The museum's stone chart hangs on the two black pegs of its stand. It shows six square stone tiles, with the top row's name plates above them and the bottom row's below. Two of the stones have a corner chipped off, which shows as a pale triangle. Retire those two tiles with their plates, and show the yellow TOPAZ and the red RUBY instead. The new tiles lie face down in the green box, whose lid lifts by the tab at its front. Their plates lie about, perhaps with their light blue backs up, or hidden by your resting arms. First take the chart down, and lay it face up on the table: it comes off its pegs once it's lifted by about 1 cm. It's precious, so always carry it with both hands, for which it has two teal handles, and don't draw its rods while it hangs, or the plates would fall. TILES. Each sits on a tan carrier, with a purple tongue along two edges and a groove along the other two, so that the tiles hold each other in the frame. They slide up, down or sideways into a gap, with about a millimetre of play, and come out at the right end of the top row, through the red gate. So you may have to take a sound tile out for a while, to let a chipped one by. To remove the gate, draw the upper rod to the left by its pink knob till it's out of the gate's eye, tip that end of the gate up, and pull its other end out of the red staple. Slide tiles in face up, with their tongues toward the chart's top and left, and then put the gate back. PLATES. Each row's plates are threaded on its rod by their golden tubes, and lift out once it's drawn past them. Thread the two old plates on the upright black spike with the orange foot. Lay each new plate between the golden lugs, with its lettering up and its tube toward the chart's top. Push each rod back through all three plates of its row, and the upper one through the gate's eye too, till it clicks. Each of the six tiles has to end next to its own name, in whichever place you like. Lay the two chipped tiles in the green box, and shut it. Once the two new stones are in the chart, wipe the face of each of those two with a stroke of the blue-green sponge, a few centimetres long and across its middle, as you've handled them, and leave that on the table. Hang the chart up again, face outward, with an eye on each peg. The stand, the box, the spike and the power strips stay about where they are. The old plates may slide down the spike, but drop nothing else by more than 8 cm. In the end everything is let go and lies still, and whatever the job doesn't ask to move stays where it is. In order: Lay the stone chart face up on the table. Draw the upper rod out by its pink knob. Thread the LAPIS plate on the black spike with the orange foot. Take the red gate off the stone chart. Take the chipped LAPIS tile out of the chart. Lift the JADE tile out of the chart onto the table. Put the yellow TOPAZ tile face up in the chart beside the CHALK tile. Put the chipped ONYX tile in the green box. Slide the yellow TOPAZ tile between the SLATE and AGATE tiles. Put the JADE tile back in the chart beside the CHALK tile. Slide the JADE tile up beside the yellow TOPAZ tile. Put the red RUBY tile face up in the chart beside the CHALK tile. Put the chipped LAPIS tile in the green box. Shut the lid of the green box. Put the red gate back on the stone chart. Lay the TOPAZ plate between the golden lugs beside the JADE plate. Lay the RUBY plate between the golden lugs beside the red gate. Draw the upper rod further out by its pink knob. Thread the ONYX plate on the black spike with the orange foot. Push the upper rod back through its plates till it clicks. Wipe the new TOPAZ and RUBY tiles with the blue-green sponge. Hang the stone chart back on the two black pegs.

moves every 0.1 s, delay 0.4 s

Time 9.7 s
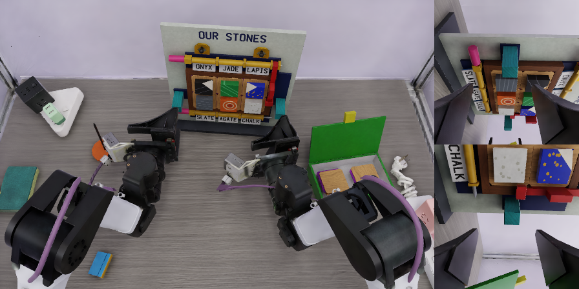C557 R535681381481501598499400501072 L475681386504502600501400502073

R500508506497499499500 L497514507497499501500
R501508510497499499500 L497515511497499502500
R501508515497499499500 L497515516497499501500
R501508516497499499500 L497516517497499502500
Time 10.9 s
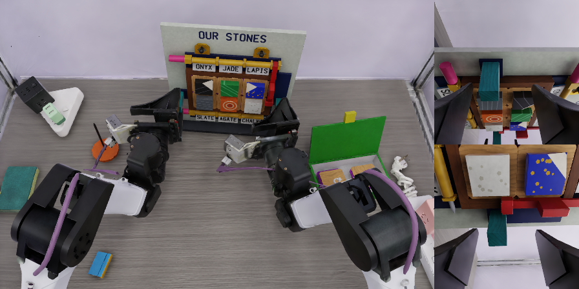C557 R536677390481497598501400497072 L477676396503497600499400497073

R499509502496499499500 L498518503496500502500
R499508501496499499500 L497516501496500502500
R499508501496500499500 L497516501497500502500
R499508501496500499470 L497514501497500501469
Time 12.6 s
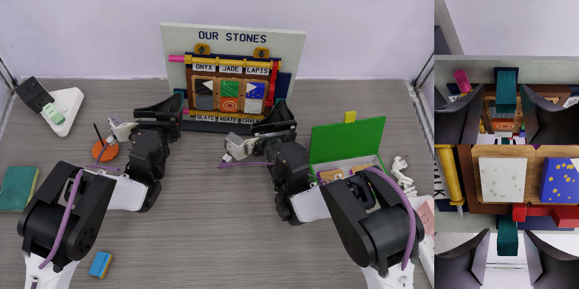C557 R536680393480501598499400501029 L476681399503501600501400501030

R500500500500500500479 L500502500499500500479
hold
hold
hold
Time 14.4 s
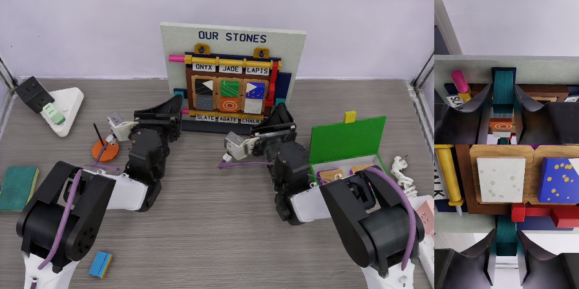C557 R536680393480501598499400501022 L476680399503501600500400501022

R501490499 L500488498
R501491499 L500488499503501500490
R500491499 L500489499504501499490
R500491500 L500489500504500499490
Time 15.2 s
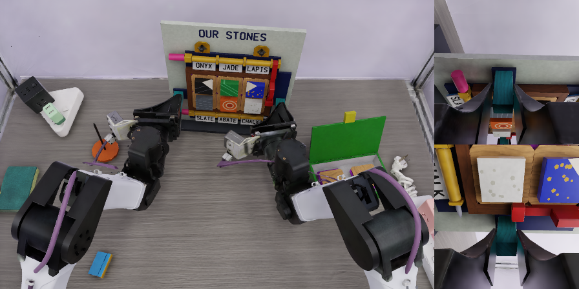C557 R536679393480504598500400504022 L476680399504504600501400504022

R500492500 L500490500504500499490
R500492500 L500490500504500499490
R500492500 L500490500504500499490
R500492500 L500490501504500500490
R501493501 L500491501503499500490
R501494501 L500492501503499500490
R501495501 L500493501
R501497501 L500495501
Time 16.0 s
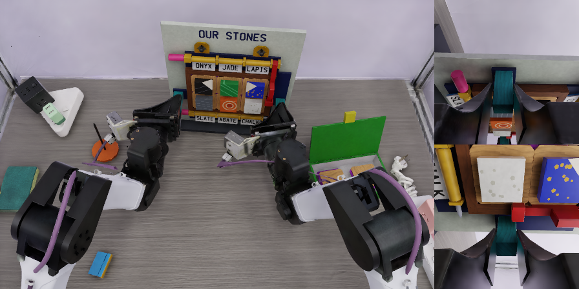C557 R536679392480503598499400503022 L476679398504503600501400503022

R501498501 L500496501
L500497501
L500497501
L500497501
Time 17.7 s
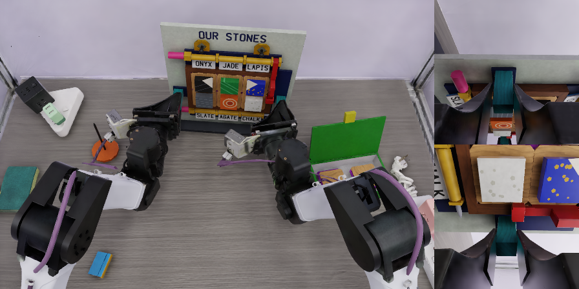C557 R536677393480501598499400501022 L476677399504500600501400500022

R499501499499499500490 L499500498
R499501498 L499501497
R499501497 L499501496
R499501497 L498501496
R499502497 L498502497
R499501495 L498502494
R499502492 L498502492
R499502490 L497502489
R499502487 L496502488
R498502485 L496503487
R499501485 L497503487
R500501485 L498502486
R500500485 L499501486
R501500485 L499501485
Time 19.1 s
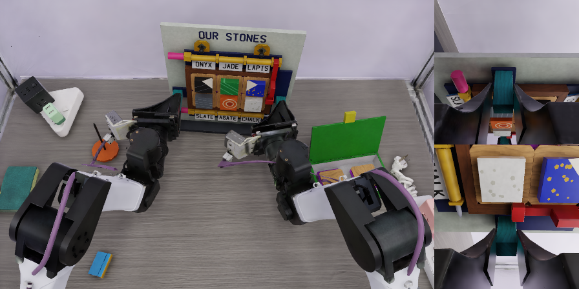C557 R536677391479501598500400501022 L476677397503501600501400501022

R501500485 L499501486
R501500487 L499501488
R501501489 L500503491
R501502491 L500505493
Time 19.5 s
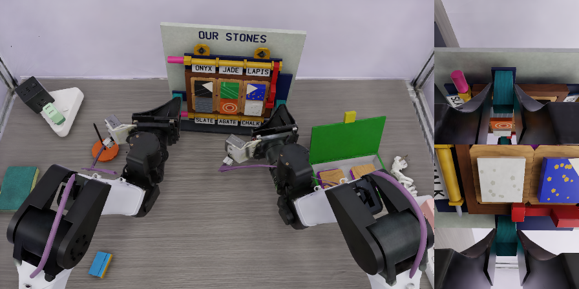C557 R536677389478502598500400502022 L476677394503501600502400501022

R501504492 L499506493
R501505492 L499507493
R500504493 L499507494
R499504496 L498507495
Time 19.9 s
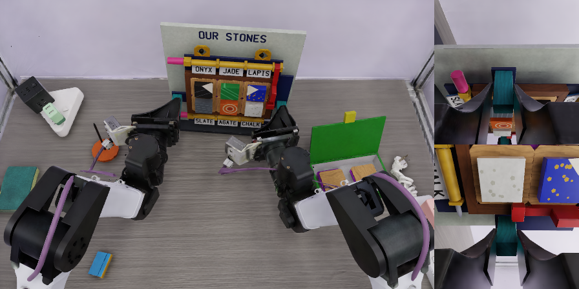C557 R536676388479500598500400500022 L476676393503500600502400500022

R500503498 L498505497
L498503499
L499502500
L499502501
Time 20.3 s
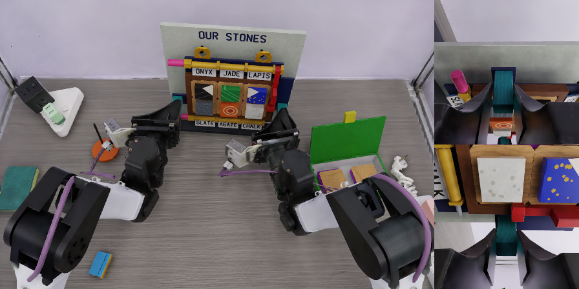C557 R536677386479501598500400501022 L476677392503500600501400500022

R501502501 L499502501
R501502501 L499502501
R501502501 L499502501
R501502501 L499502500
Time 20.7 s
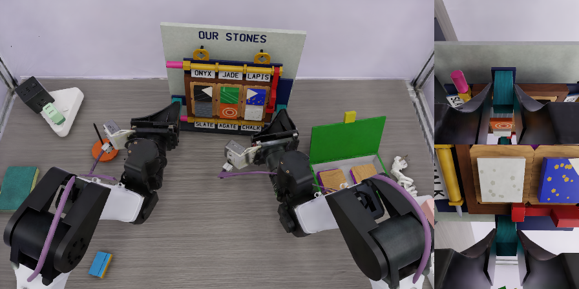C557 R535677386479501598499400501022 L476677391503500600501400500022

R501502501 L499502500
R501502501
R500502501 L500502500
R500502501
R499500490 L499499490
R498498480 L498497480
R498496470 L498495470499500499490
R501491467500501501490 L499488467
R499489466494501502490 L499484467494499501490
R498490466488501503490 L499484467488500502490
R497495465482501504490 L498489467482500503490
R498504465477502504490 L497498467478500504490
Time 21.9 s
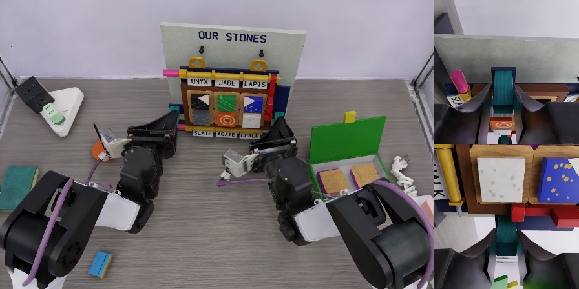C557 R534677378478505598498400504022 L474679384505503600499400503022

R498519464473502504490 L497513466473499505490
R497533463469502503490 L496527464469499505490
R497540460467502503490 L496535462467499506490
R496541459466502503490 L495536460466499505490
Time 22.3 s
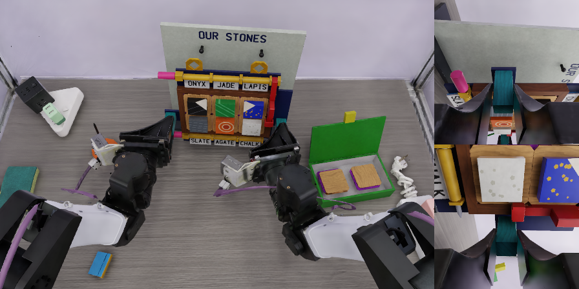C557 R533667369478511597499401511022 L473668374506510599500401510022

R495538458467502503490 L494534459467499505490
R494533459467502502490 L492530459468498505490
R493529460468502502490 L492525460469498505490
R494526460469502502490 L493521461470499506490
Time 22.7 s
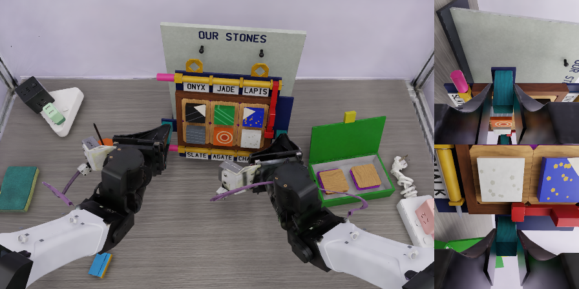C557 R532669358479532592503406533022 L472669365507532594504405532022

R495525459470502503490 L493519460471499506490
R495526457469502503490 L493519458470499507490
R494527456469502502490 L492521456470499507490
R493526455469502502490 L492520456470499507490
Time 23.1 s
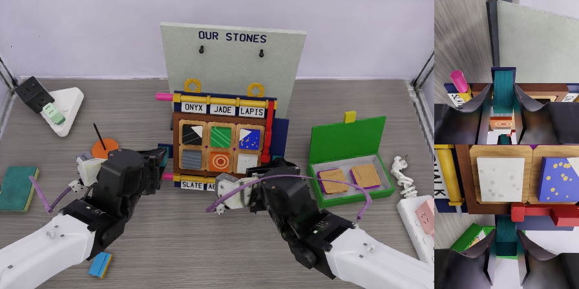C557 R529673346478556580505419558022 L470675353507558581506418558022

R493526453469502502490 L491521454470499507490
R493526452468502502490 L491520453470499507490
R492526451468501502490 L490520452470499507490
R492526450468501502490 L490521451469499507490
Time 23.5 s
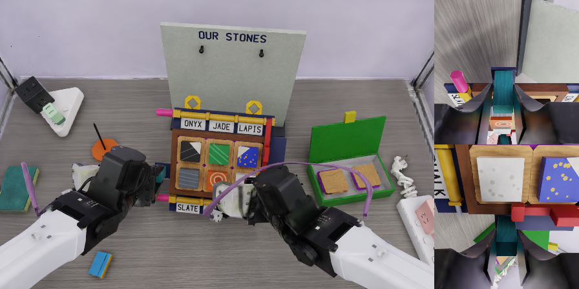C557 R528676338477570567508432573022 L469678344506573568508432573022

R491528449467501502490 L489523450469499507490
R491530448466501501490 L489525449468500508490
R491532447465501501490 L489528448467500508490
R491535446464501501490 L488530447465500508490
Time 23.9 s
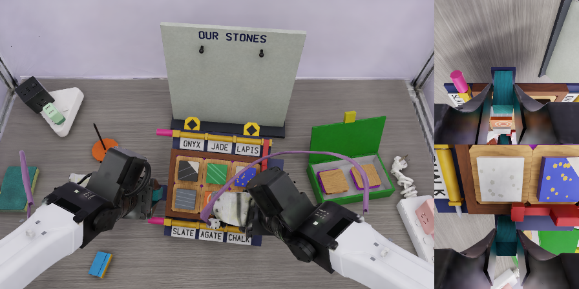C557 R527680327476582551510450586022 L467681335505586550511449586022

R490537444463501501490 L488532446465501509490
R490537443463501501490 L487532445465501509490
R491530453470501500490 L488524455471501508490
R493532463476501499490 L490526464478501507490
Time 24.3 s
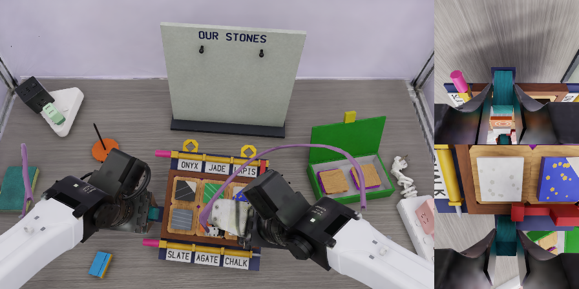C557 R525684317473591533511469594022 L466686325503595531512469594022

R494534471482501499490 L491528473484501507490
R495535475485501499490 L492528477486500507490
R496533475485500498490 L492526477487500507490
R497527476485500498490 L493521478487500507490
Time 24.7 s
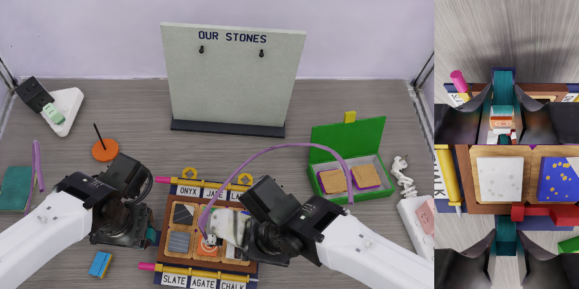C557 R524689309472595516513487598022 L464692317501599513513487598022

R497522477486500498490 L493516479488500506490
R497521477486500498490 L493515479488500506490
R497521477486500498490 L493515479488500506490
R497521477486500498490 L493515479488500506490
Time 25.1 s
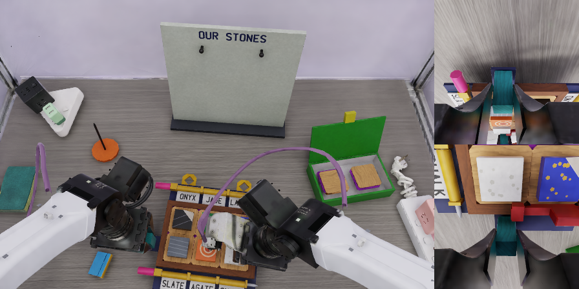C557 R523693309471595514513489599022 L464695316501599511513489598022

R497524478487500498490 L493518479489500506490
R498523481490500499490 L493517482491500505490
R500519485493500500490 L494515487494500504490
R501515490495500500490 L496512492496500503490
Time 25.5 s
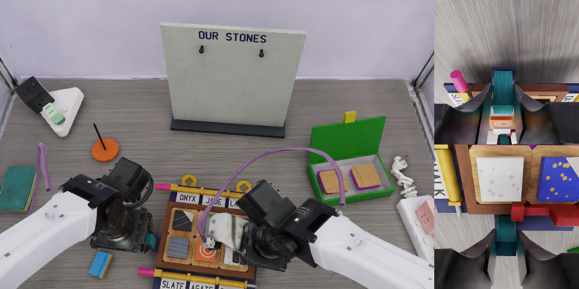C557 R523695308472595512513491599022 L464697315500600509513491599022

R503513493497500499490 L498511495498499502490
R503513494497500499490 L498511495
R502513494497500499490 L498511495
R503513495497500499490 L498511496
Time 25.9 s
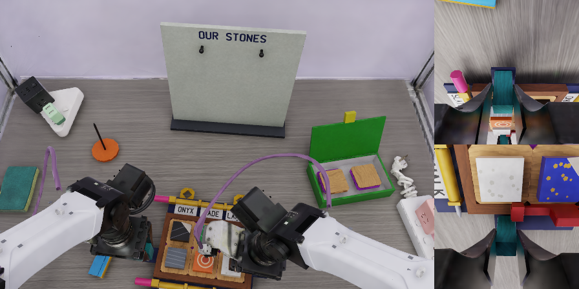C557 R522700305472596506514498599022 L463701312497600503514498599022

R503510495497500499490 L498508496
R503507495497499499490 L498505496
R503505495497500499490 L498503496
R503505495497500499490 L498503496
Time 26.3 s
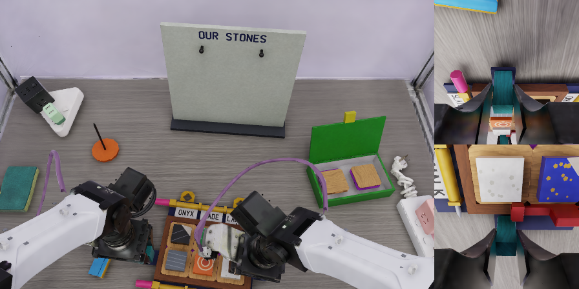C557 R522703304472596506514498599022 L462704312497600503514498599022

R503505495497500499490 L498503496
R503505495497500499490 L498503496
R503505495497500499490 L498503496
R503505495 L498503497
R503505495 L498503497
R503505495 L498502497
R503505495 L498502497
R503505495 L498502497
R503505495 L498502497
R503505495 L499501497
R503505495 L499501497
R503505495 L499501498
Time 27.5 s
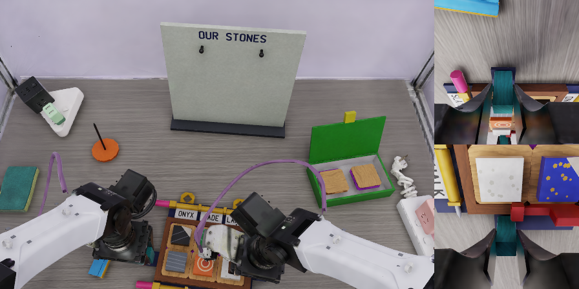C557 R522704304472596506513498599022 L462705312497600502513498599022

R503505495 L498501498
R503505495 L499501498
R503505495 L499501498
R503505495 L499501498
R503504495 L499501498
R503504495 L499501498
R501503498499500499490 L499501498499500501519
R500501500500500500490 L499501498499500501519
L499490498499500501518
L497478498
L497472499500503500500
L498467500501504499500
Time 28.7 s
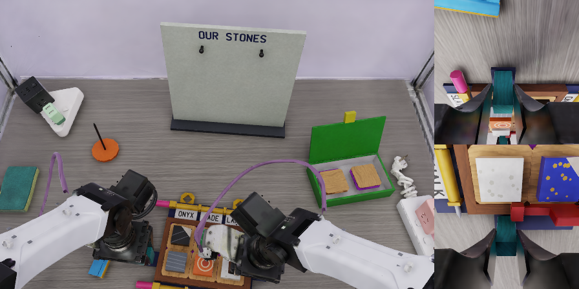C557 R522704304472596506514498599022 L463706312496600502511498599038

L498466501501504499500
L497468500501504499500
L497471499501504499500
L497475499501504499500
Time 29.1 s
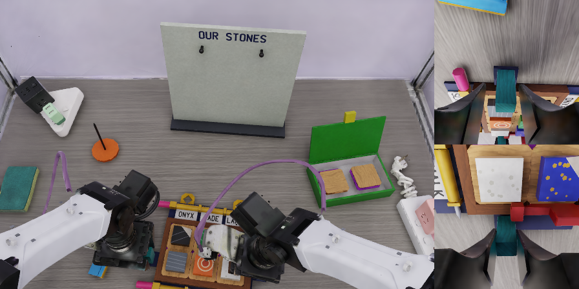C557 R522704304472596506514498599022 L463703311495600501510500600040

L497476499501504499500
L498475500501504499500
L498474501501504499500
L498474501502504499500
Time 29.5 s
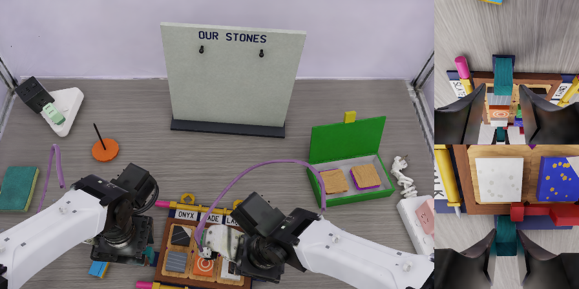C557 R522704304472596506514498599022 L463699311495600501510500600040

L498477500502504499500
L497481499502504499500
L498483499502504499500
L498484500502504499500
